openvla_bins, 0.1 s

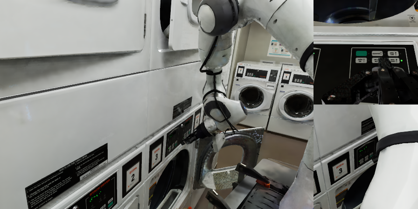R 134 190 1020, -64 51 57, -53 25 -81, 0. Camera 1505, 6 -95 -32

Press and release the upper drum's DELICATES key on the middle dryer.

124 133 132 128 128 128 0
